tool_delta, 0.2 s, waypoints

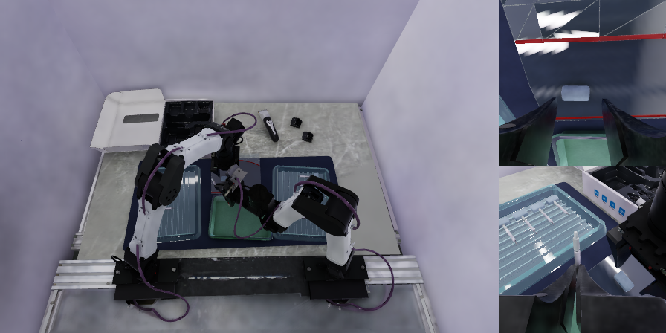R -88 857 438, -82 7 57, 57 0 82, 4. L -70 923 528, 1 98 20, 100 0 -4, 49. Camera 965, 2 86 52, 100 -3 0

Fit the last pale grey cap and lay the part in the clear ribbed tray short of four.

R500500500500500500496 L493498517501499500501
